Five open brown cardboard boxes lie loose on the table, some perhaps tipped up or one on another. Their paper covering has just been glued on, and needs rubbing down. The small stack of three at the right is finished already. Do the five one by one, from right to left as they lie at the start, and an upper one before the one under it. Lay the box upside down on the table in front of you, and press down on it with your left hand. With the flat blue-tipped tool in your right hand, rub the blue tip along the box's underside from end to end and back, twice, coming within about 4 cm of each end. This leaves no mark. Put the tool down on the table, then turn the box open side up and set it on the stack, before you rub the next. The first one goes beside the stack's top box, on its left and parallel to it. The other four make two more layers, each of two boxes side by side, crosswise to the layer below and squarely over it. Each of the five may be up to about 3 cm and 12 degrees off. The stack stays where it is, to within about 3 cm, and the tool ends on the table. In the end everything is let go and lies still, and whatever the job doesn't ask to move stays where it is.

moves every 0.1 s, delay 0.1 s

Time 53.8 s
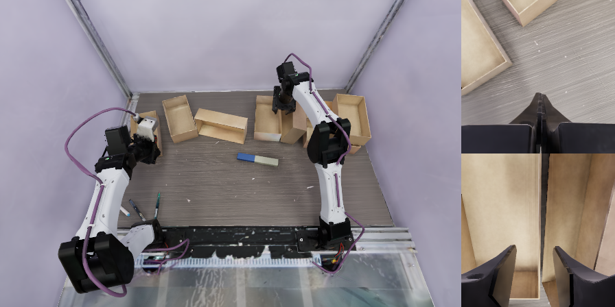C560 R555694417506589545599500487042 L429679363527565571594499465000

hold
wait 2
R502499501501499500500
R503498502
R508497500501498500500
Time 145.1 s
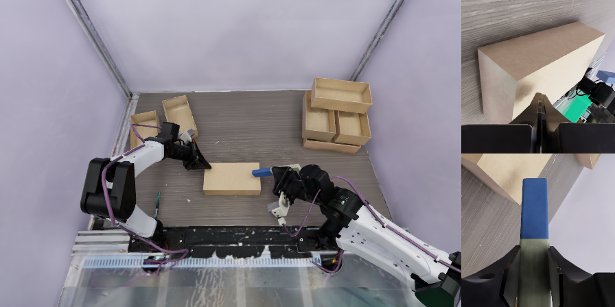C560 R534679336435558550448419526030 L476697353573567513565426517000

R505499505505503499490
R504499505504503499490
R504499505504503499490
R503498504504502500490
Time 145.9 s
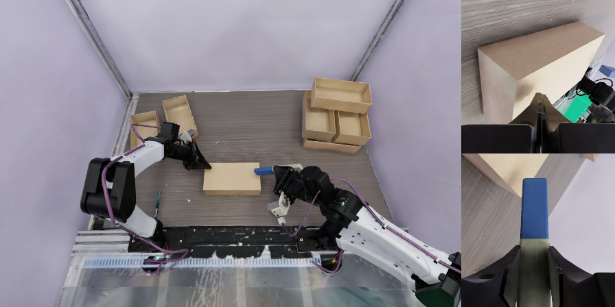C560 R536679337438557554447419525030 L476697353573567513565426517000

hold
hold
hold
R496503495498494502490 L501503501
R492505489496489503490 L501507502501500500500
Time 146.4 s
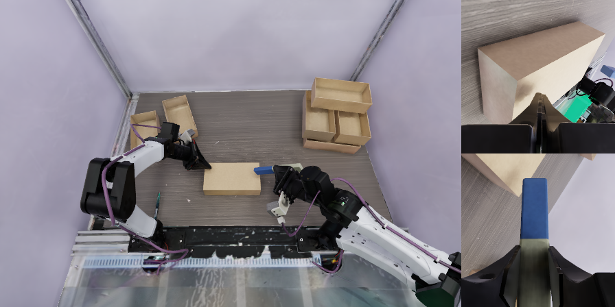C560 R535679337437556554447419524030 L476697353573567513565426517000

R493507493497492504490 L501510502
R495507498499497504490 L501511503
R496511499500498503490 L501510503
R497511500 L500510504503500500500
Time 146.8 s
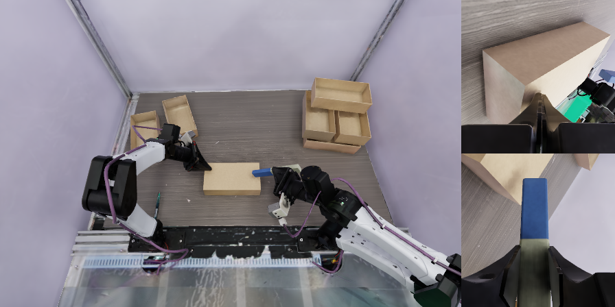C560 R534681336434556550448418523030 L476699353573567512565426518000

R499512498500497502490 L499512503
R501512496500495502490 L499514502
R505510498500497502490 L497512500500499503500
R508508500501500503490 L496511499499498504500
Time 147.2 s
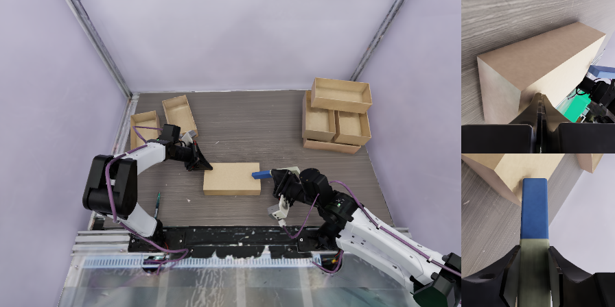C560 R534685336433556549448418522030 L477699354575564513563424516000

R498499506501505504490 L495511499499498505500
R486492512502510505490 L495511499499498505500
R459491512500510502490 L495511499499498505500
R437489511499509501490 L495511499499498505500
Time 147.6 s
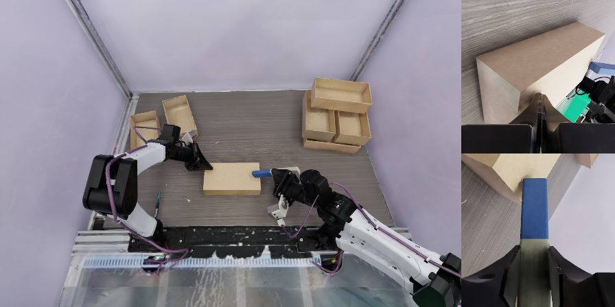C560 R533685337433553552450416521030 L477699354576564513562423516000

R421490509497507498490 L495511499499498505500
R417493508496507496490 L496511499499498504500
R423499505495506493490 L496510499499499504500
R431507500494505489490 L496510499499499504500
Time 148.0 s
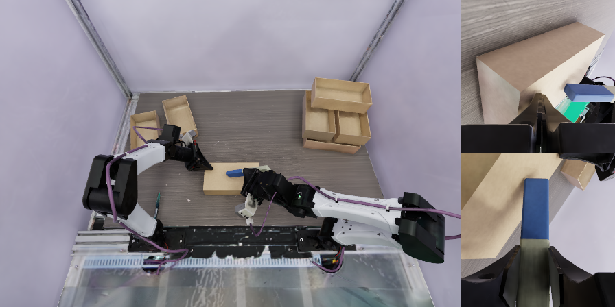C560 R506685339436559550444420522031 L477699354576564513562423516000

R452509498494503490490 L496510499499499504500
R469510497495503491490 L496510499499499504500
R489510497496501493490 L496510499499499504500
R496509496496499495490 L496510499499499504500
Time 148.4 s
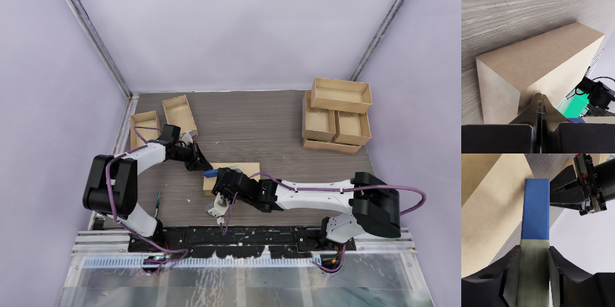C560 R486684339439562549441423524031 L477699354576564513562423516000

R510512494497497497490 L496510498499499504500
R520514493497495498490 L496510499499499504500
R547517490497494499490 L496510499499499504500
R571520487497493498490 L496510499499499504500
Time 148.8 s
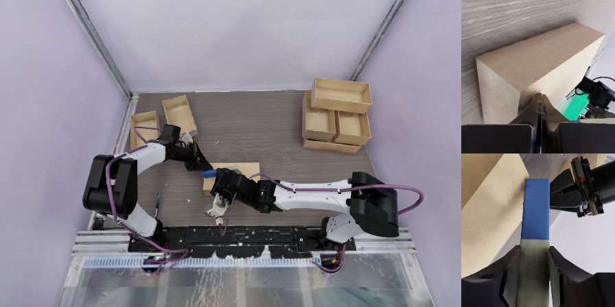C560 R486685339437560549442422522031 L477699354576564513562423516000

R594526484494493496490 L496510499499499504500
R602532482493493493490 L496510499499499504500
R596532482492494494490 L496510499499499504500
R588531482492494496490 L496510499499499504500
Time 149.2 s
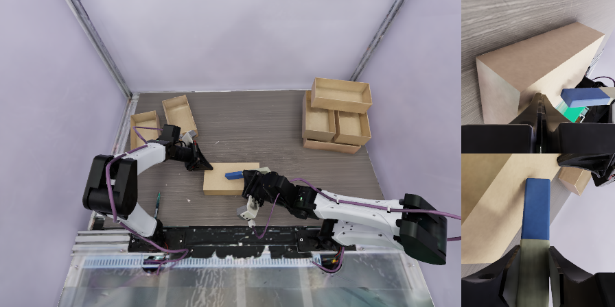C560 R513686337432556548447418520031 L477699354576564513562423516000

R566527485493495496490 L496510499499499504500
R547522487494496497490 L496510499499499504500
R524516490494497497490 L496510499499499504500
R511510494495499499490 L496510499499499504500
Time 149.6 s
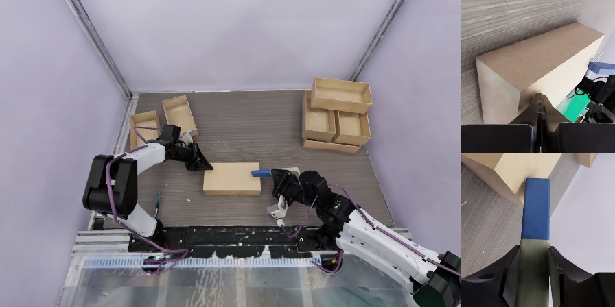C560 R535686337433552552450416520031 L477699354576564513562423516000

R496500502497504501490 L496510499499499504500
R486491509499509503490 L496510499499499504500
R458489510499509501490 L496510499499499504500
R437488510497509500490 L496510499499499504500
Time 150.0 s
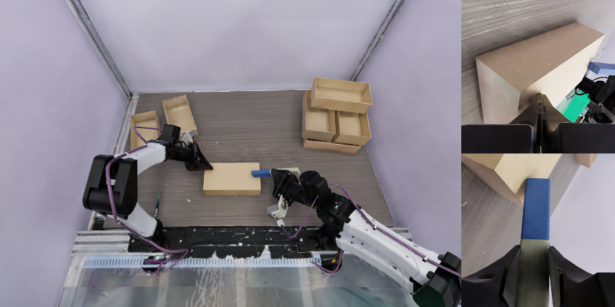C560 R533686338433553553450416521031 L477699354576564513562423516000

R420490508496507497490 L496510499499499504500
R417494507496507496490 L496510499499499504500
R425500504496506493490 L496510499499499504500
R433509499494505489490 L496510499499499504500
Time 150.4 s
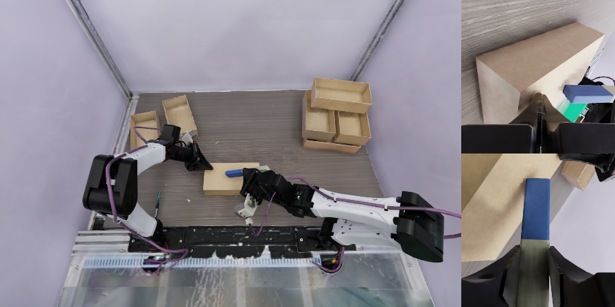C560 R505685339436558550444420522031 L477699354576564513562423516000

R452510498494503490490 L496510499499499504500
R468511498494502490490 L496510499499499504500
R488512496495500492490 L496510499499499504500
R497511495495499494490 L496510499499499504500
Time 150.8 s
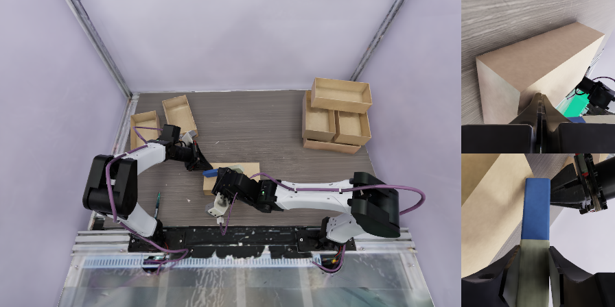C560 R486685340439562550441423524031 L477699354576564513562423516000

R510513492496496496490 L496510499499499504500
R521514490497494498490 L496510499499499504500
R547517488497493499490 L496510499499499504500
R571520485496492498490 L496510499499499504500
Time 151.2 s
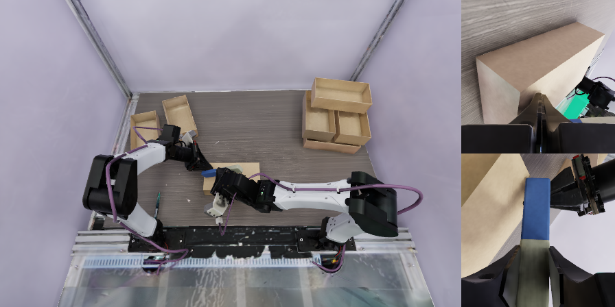C560 R487685339437560549442421522031 L477699354576564513562423516000

R592526484494493496490 L496510499499499504500
R601533482492493493490 L496510499499499504500
R595532482492493494490 L496510499499499504500
R589531481492494495490 L496510499499499504500
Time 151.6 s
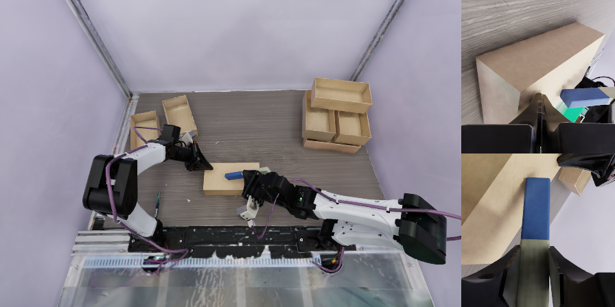C560 R513686337432556548447418520031 L477699354576564513562423516000

R567527484493495496490 L496510499499499504500
R547523486493496497490 L496510499499499504500
R524519488493496496490 L496510499499499504500
R510516489493496497490 L496510499499499504500
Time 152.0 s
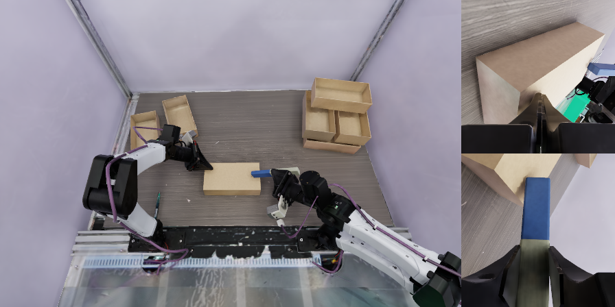C560 R535686337433552552450416520031 L477699354576564513562423516000

R506510490493498497490 L495510498499499504500
R506504491492500497490 L495510498498499504500
R505496491492500497490 L495507497498499504500
R504488492492499497490 L495504496497499505500
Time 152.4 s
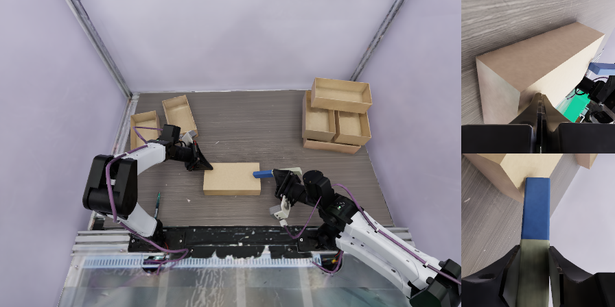C560 R536686337432553551449416520031 L477699354576564513562423516000

R504477493494500498490 L495498496497499505500
R502469495496500499490 L495492496497499505500
R501469496497499500490 L495487497498499504500
R502473497497500500490 L496482498499499504500
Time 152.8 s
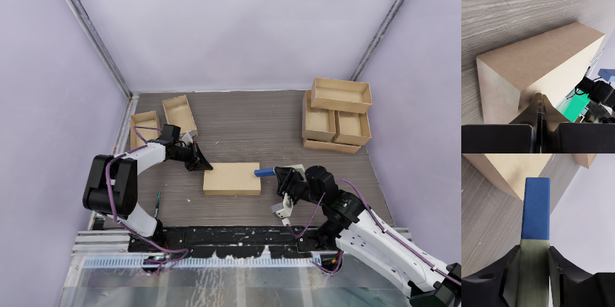C560 R536679336433554550448417521031 L477699353575565513563424517000

R502484497496500500490 L497480501
R501491496496500500490 L499479503503500501500
R501496496496500500490 L500480505504501500500
R501497496496499500490 L502480506505501499500
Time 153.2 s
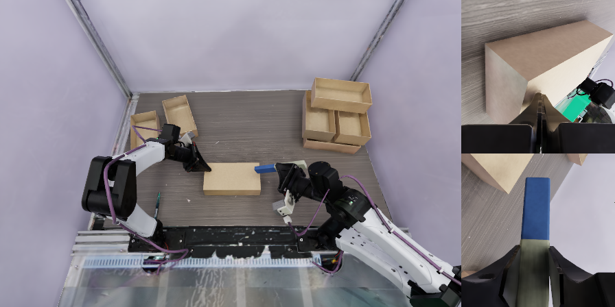C560 R536673336433554551449417521031 L475699352572569511566428522000

R501496497497500500490 L502479507506501498500
R501495498 L502479508506501498500
R500495497 L502479508506501498500
R501495498 L502479508506501498500
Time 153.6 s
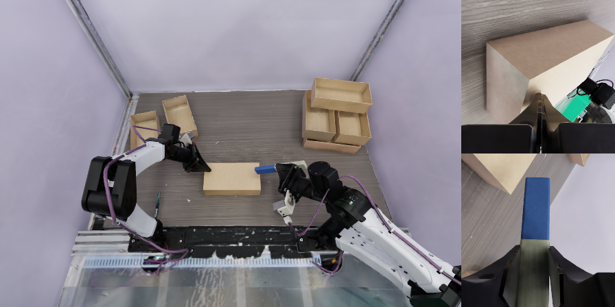C560 R537674336433555550448417522031 L475699352571570510567429522000

R500496498 L503480508506501497500
R500499498 L503484507506501497500
R500501498 L503491504504501498500
L503497501
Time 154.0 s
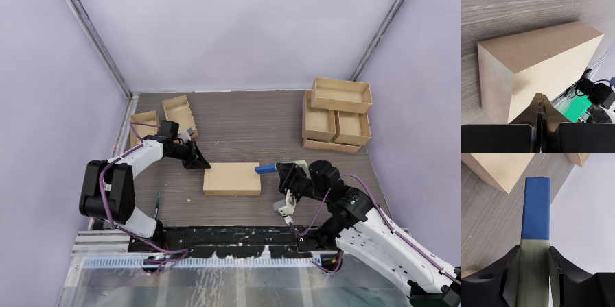C560 R536672336433555549448417522031 L475695353571569514566428519000

L502499500
L502499500
L502499500
L502499500
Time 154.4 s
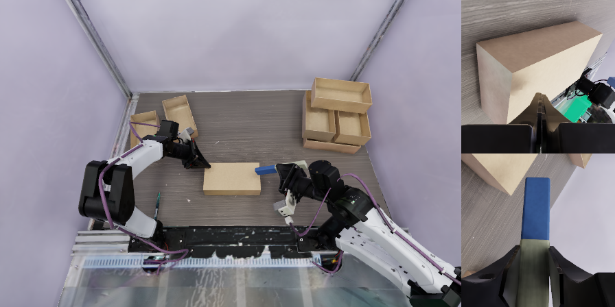C560 R537673335433556549448418523031 L475694353571569514566427518000

L502499500
hold
hold
hold
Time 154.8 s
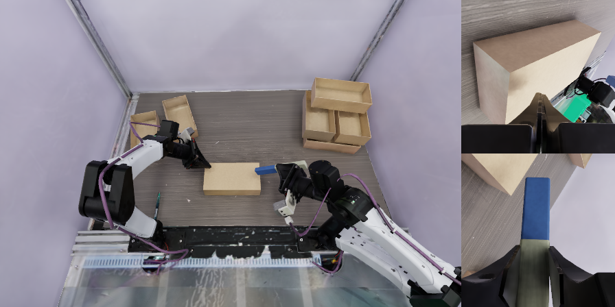C560 R537673335433556549448418523031 L476694353572568514566427518000

hold
hold
hold
R492494503493500508490 L498501497497498500500
R485488505485500515490 L496502495494496500500
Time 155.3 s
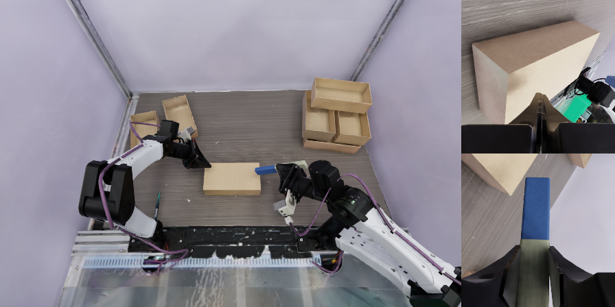C560 R536673335433556548449418524031 L476694354572568514565426517000

R479484518471504523490 L492503492491493501500
R474482528461507529490 L488504488488491501500
R473488538454509532490 L483504485486487502500
R473496541451510533490 L478505482484485502500
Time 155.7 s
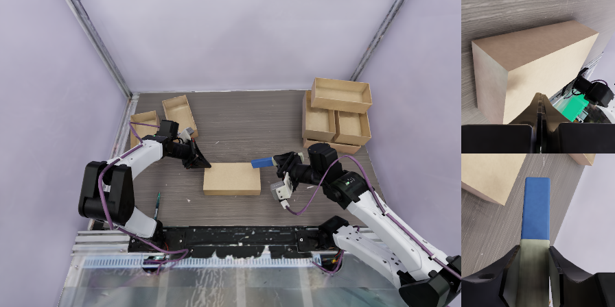C560 R533669344426555540467420550031 L475693353572568514565427521000

R473510541450509534490 L476507480483483503500
R473519541451509534490 L476508479482483503500
R475533540453508533490 L476509480482483503500
R476544540454507531490 L476510480482483503500
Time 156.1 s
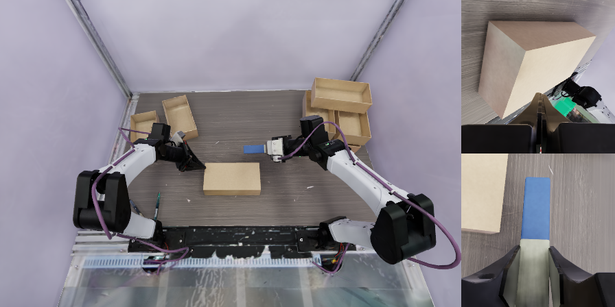C560 R529676358418550527495446584031 L471692351571569517561428533000

R481552533461506526490 L477512482483484504500
R485555526468505521490 L479513482483485504500
R489545511481502515490 L482516488487487503500
R492537502490500510490 L485518493491488503500
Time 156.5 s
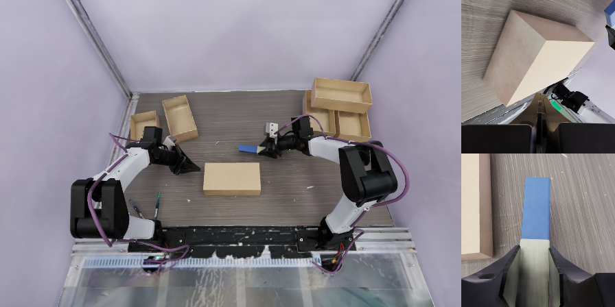C560 R525698371410540518515490598031 L465691349568570520557432547000

R495523496497498506490 L489523494492490503500
R498518492500498503490 L493525496494492503500
R499512489 L495527497496494503500
R500509488498498501490 L497529498496495502500
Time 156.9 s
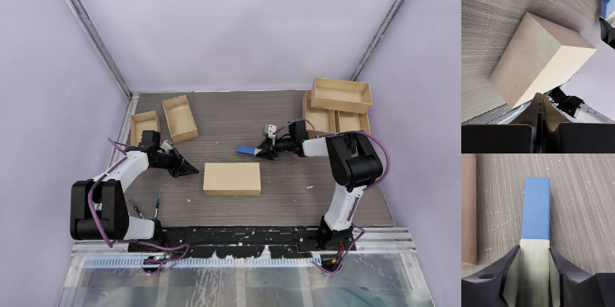C560 R524708374408535518518498598031 L463695348567571521553434553000

R500507486496498500514 L498530497496497502500
R501508483494498500500 L499530496495498502500
R503501480490498500522 L499530494495498502500
R506493476486499499511 L499530493494498502500
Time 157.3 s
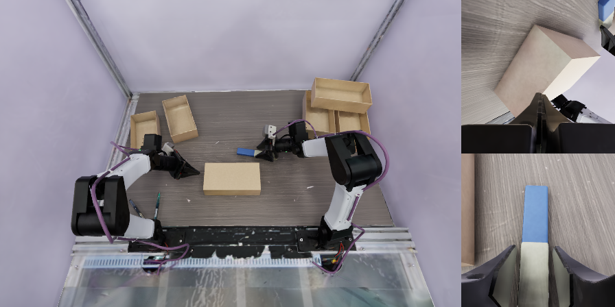C560 R524708375408535518518497598044 L464700349567571523552433553000

R512479470474506497507 L500528492494498502500
R516461468465513496500 L500526491493498502500
R516447465454522495500 L499522490493498503500
R515447460445528493500 L498519490493497503500
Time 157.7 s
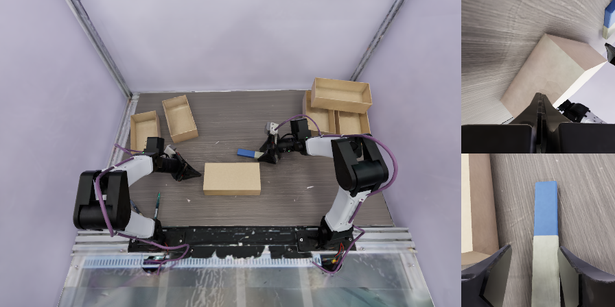C560 R526702370410539516524516596052 L464704349567571522553433553000

R514463455437534492492 L498517490492497503500
R514478451432537491492 L497517490492497503500
R515497449431540491485 L496516490492497503500
R515507450432541490490 L496516490492497503500
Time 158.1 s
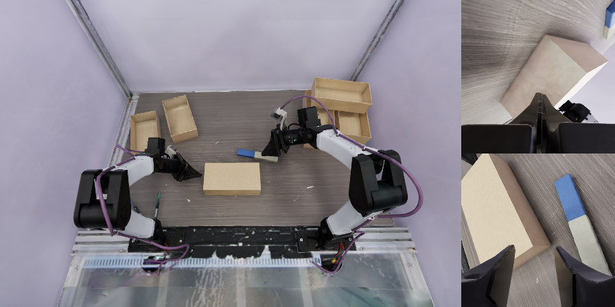C560 R529687363416550520549556567044 L465704348567570522553433552000

R512516457438542491484 L496516490492497503500
R510523463443542492490 L496514491493497503500
R508538465448540492484 L497509494496498502500
R506549466451539492490 L498504498
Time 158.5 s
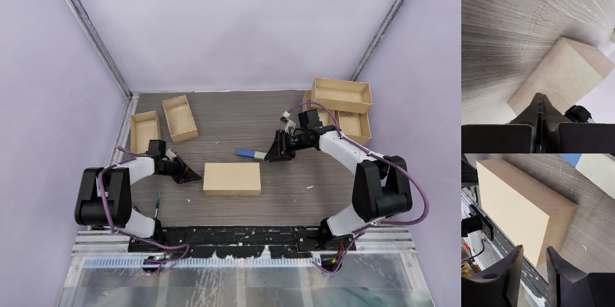C560 R531689355426564519566575506026 L464708346566573520553437557000

R501553470462530493485
R496552476471523494491
R493543481482512495485
R494534483489505495492
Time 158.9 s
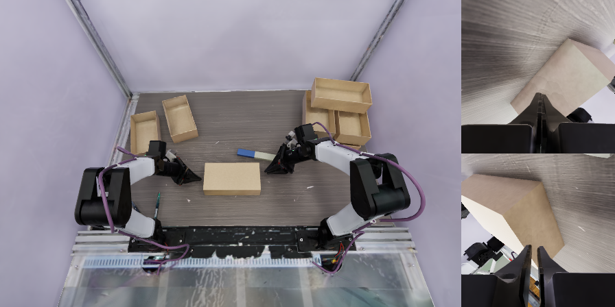C560 R531702348433573513564566461006 L464709346565574519553438558000

R497521486494501496500
R500514487496500497500
R502512487496500497500
R503512485496500497500
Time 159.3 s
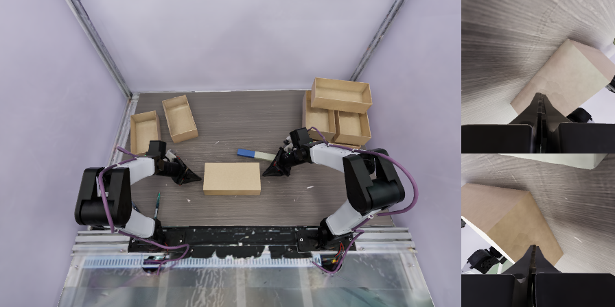C560 R529706348434574513563564457000 L464709346565574519553438558000

R504512484495499497500
R504513483495499496500
R503510485496499497500
R502507489497499497500
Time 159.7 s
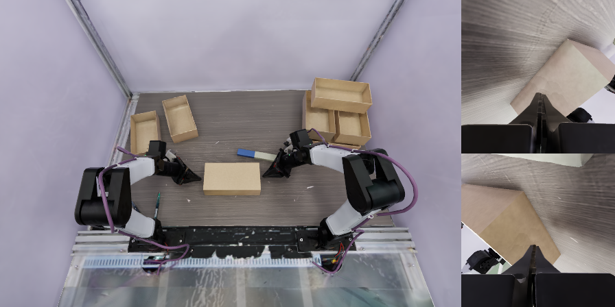C560 R530708346435575512564563455000 L464709346565574520553438558000

R502504494
R501501497
hold
hold
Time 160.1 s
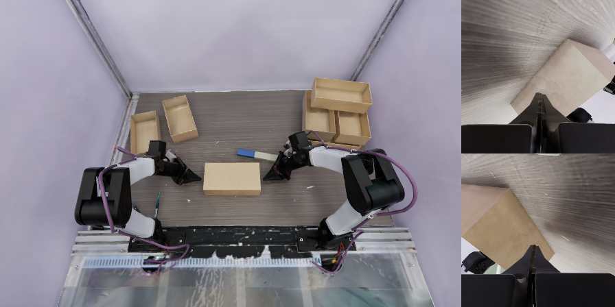C560 R530709344436576510565560454000 L464709346565574520553438558000

hold
hold
hold
hold
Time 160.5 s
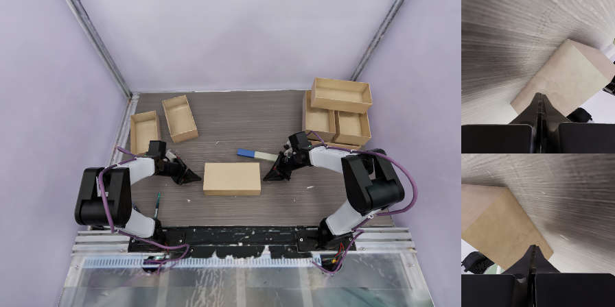C560 R530709344436577509566560454000 L464709346565574520553438558000

hold
R495498505501501500500 L504500502500498500500
R491497508502503500500 L508501505500497501500
R487495508502503500500 L512500503500497501500
R485492510502504500500 L513498503500497501500
R486489507501503500500 L511496499499497502500
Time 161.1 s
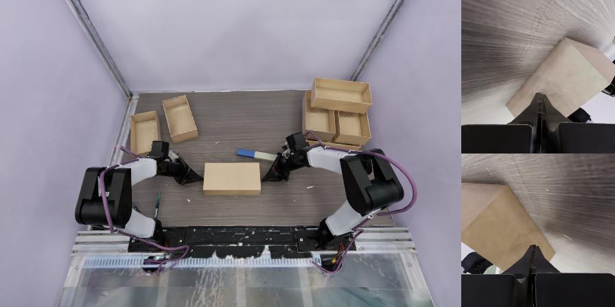C560 R528710343437577508567559454000 L467709346565573519553438558000

R487486505500503500500 L509493496498497502500
R486482505 L510489495
R483479505502501503500 L512487494
R483477504501499505500 L513484492499501497500
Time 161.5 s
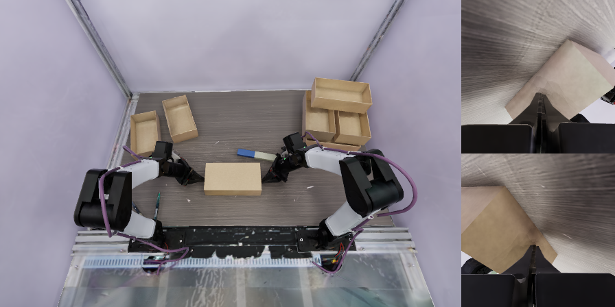C560 R527710342441580508568555451000 L468709345562576520553441560000

R483474504501498507500 L513481491498503495500
R483462505501498508500 L513470489497504494500
R482450506502499509500 L513459489496504494500
R479433510509494514500 L515441493504509491500
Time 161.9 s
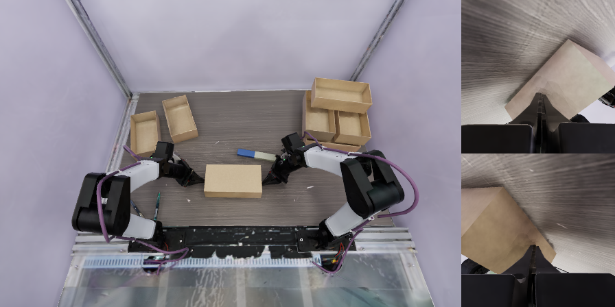C560 R528709339445583503571549449000 L468708343559578518555444562000

R477422512515490518500 L517427498512515488500
R474422517529481526500 L518425502527526484500
R472424521541475533500 L520426503538536479500
R473436520556466537500 L520441503552545477500
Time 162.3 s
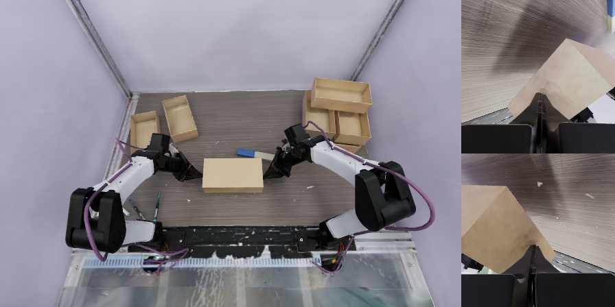C560 R527696341441580509572557461000 L468695344562575522560437549000

R474444519569460538500 L520454504564551477500
R476457512577455530500 L519463503574553483500
R477462507581453521500 L517469501580552489500
R480463510585454509500 L515473498581549498500
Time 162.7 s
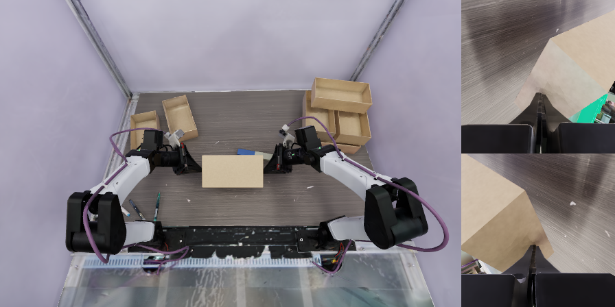C560 R526690344424560525564575517000 L469689347579556526560421488000

R482465512587456500500 L514472499582545504500
R483466509588457495500 L512474501583541511500
R484470507588458491500 L511478501582537516500
R485473506587459488500 L511481499580536519500
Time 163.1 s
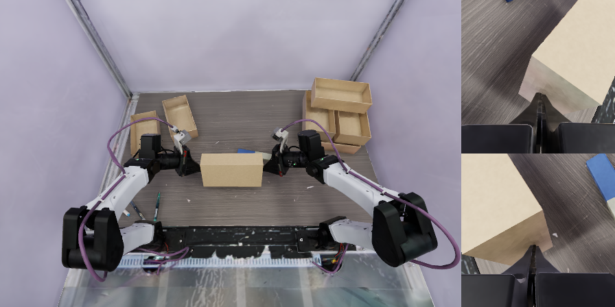C560 R525688345416546530548534581000 L470686347585544529548460422000

R484473506588460487500 L509484500578533521500
R484472505587460485500 L508486501575532525500
R484473504586460484500 L507488501572531528500
R485473505582462484500 L506491499566530530500
